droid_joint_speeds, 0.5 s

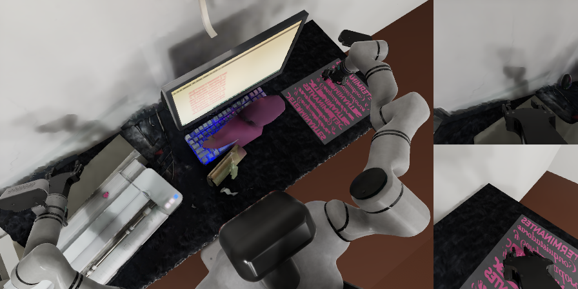R joints 25 72 -88 -33 -126 -64 197, 343 -636 20, 21 -25 -94, -76 -64 0, 30. L joints -24 -106 53 92 137 77 -151, 512 330 170, 78 -20 -60, -27 -96 -3, 64. Camera 127 49 934, 25 -17 -95, -55 -83 0

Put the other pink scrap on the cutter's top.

[0.02, 0.01, 0.00, 0.06, 0.00, 0.03, -0.03, 0.52, 0.00, 0.00, 0.00, 0.00, 0.00, 0.00, 0.00, 0.00]
